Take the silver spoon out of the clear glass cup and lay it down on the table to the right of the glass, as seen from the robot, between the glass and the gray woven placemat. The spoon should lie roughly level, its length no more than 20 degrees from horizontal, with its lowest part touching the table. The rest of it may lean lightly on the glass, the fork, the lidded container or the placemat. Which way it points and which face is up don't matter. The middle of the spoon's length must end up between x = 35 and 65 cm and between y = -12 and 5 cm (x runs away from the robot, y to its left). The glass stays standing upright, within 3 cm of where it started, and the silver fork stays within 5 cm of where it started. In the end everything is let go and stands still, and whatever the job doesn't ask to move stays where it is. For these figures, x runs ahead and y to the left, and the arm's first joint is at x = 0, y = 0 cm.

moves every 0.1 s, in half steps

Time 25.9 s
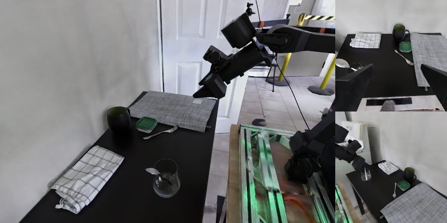C532 R521565385427564525532500595086

R490502494488504500500
R481504486476510501500
R466508472455518500500
R456512465442526499500
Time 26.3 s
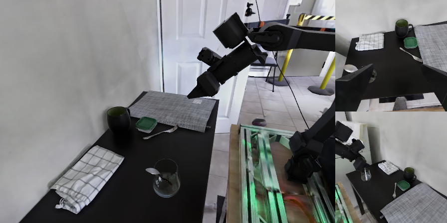C532 R516567381430569518541519589086

R449516457432532495492
R447520453429536493492
R447522448429540489500
R448526447431542485500
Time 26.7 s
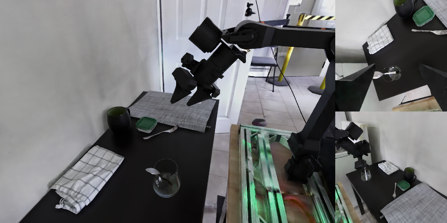C532 R506572371438578502565551557079

R454528445434544480493
R456528442436546479495
R459532441440548475495
R460532442442548471500
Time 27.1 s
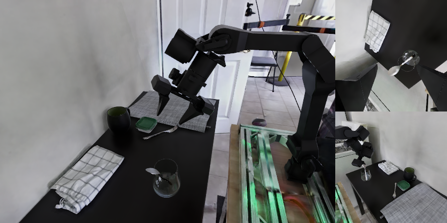C532 R498579358450585487585551508070

R464536440445550468494
R468538438447552464500
R471538440452550463495
R475536442457550464500
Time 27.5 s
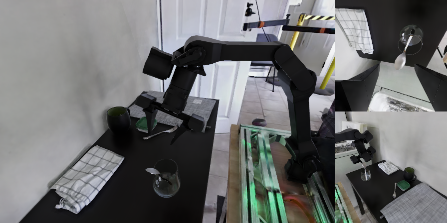C532 R492586345465590473589524462063

R481532451466542467500
R487528457473536471500
R491520469482524479500
R494514480488518485500
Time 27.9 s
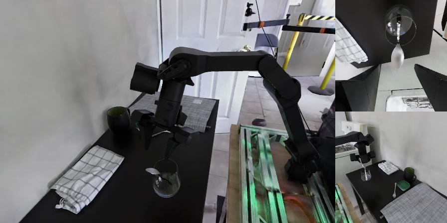C532 R490591337474590466580500440063

R496506491495508492500
hold
hold
hold
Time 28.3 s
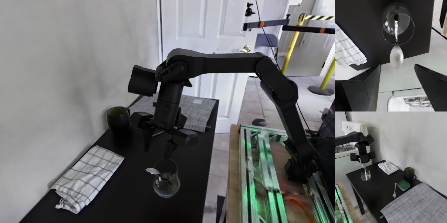C532 R490592336476591465579497438063

hold
R496514495499500502494
R493532489500502500494
R488546485
R487548483
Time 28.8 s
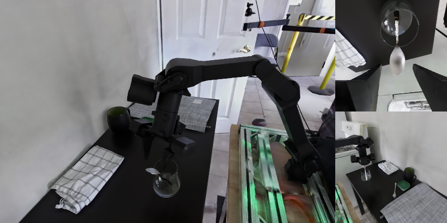C532 R488598334475591466578498438057

R490542486498500499495
R490530489498500499495
R494514494
R499504497
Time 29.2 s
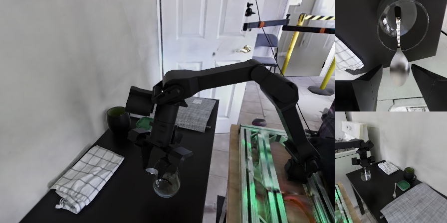C532 R487604332476591465578497438051

hold
hold
hold
hold
R499500502500500500460
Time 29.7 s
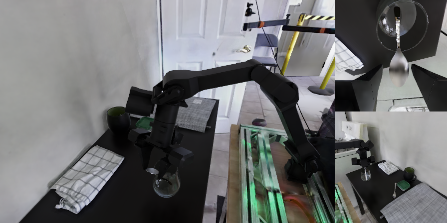C532 R487604332476591465578497438044

R499500502500500500460
R500498500500500500463
R500500500500500500472
R500500500500500500472
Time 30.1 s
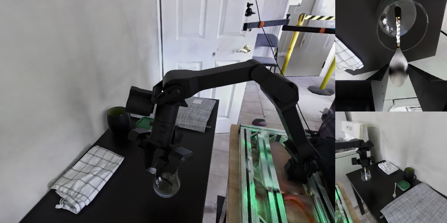C532 R487604332476591465578497438029

R500500500500500500472
R505490496502494504490
R510480492506488506490
R519464484510476511490
R528454477512470515490
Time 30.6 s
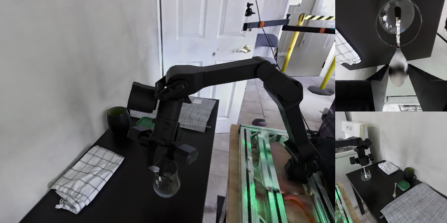C532 R490599330475591466585503447029

R533448469518464516490
R535448463524460515490
R536454461528460512490
R534460465531462510490
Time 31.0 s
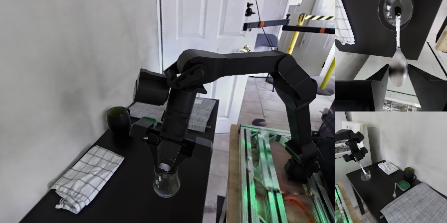C532 R496589323475593473595518475029

R531472477536464506490
R529480487539466505490
R524494508537470502490
R520502522533474500490
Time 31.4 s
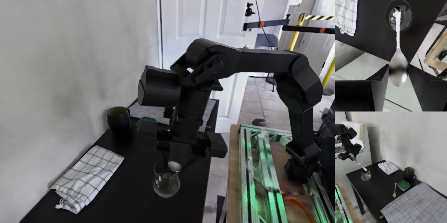C532 R502586322477597490597524503029

R513506525524482499490
R509508520517488499490
R505504510507496500490
R502500504
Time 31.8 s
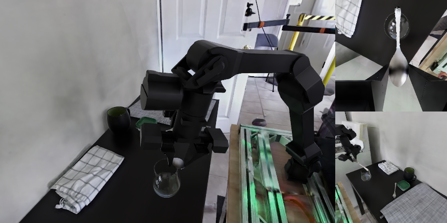C532 R503587325478598498597522513029

hold
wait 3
R506508518510492499490
R513514536517484499490
R523532569527472498490
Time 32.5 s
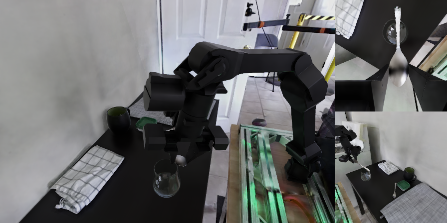C532 R505588330479598503595520522029

R528542591529466499490
R532550607528462501490
R533552613525462501490
R532556614524462503490
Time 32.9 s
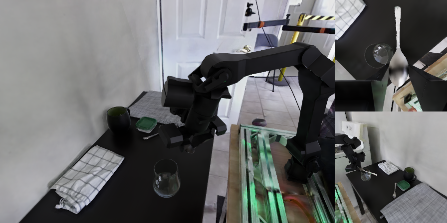C532 R512598352475596513586515549029

R532560614522462502490
R531562613521462504490
R529562612520462505490
R527566608519460507490
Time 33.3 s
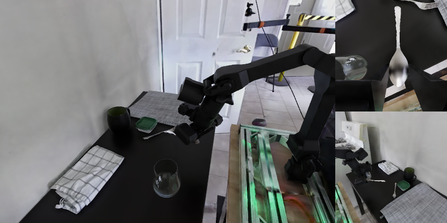C532 R518610375468593517569510572029

R526570606521460508490
R521576588524460508490
R517582572525462509490
R508576536521472508490
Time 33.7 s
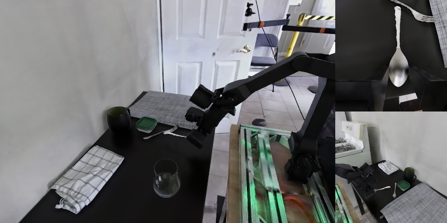C532 R521625391456588520546503589029

R503568511515482507490
R500550500506492501490
R502536501
R500516500
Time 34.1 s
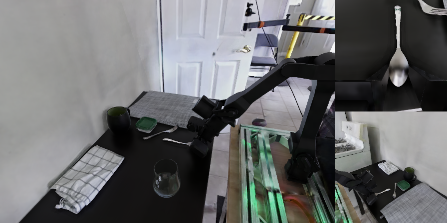C532 R521634392453586521541500591029

R503508499
R503504499
R501504498
R501504498
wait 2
R502502501500502500524
R502502501500502500524
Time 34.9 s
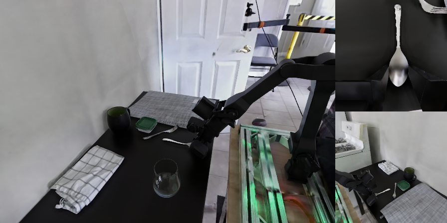C532 R521634392453586521541500591039

R503502499500500500522
R498498499
hold
hold
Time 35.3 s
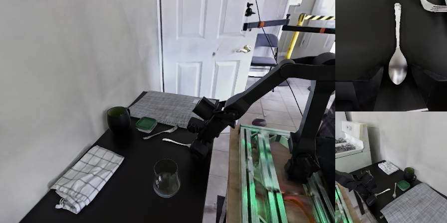C532 R522635392453586521541500591050

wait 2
R502482501
R504466498
R509442496
R513424494
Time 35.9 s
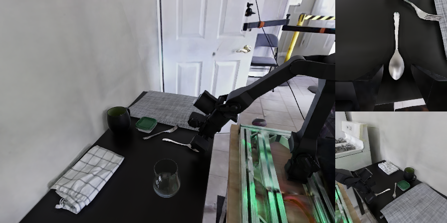C532 R522626391453586521541500591050

R517418492
R520422491
R516442493
R510460495
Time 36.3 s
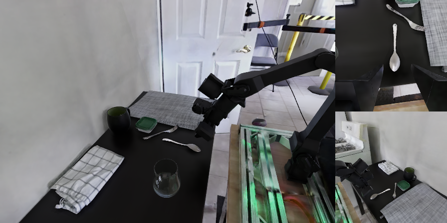C532 R525613390453586521541500591050

R505484496
R503494499
hold
hold
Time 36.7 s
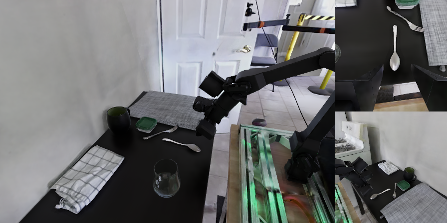C532 R526611390453586521541500591050

hold
hold
hold
hold
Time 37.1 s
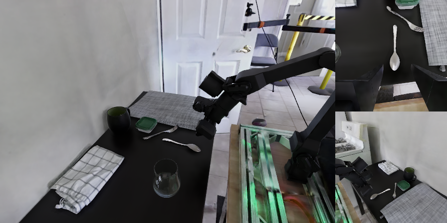C532 R526611390453586521541500591050

hold
hold
hold
hold
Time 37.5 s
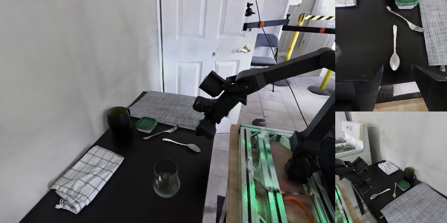C532 R526611390453586521541500591050

hold
hold
hold
hold
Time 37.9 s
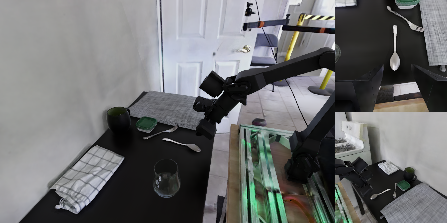C532 R526611390453586521541500591050

done
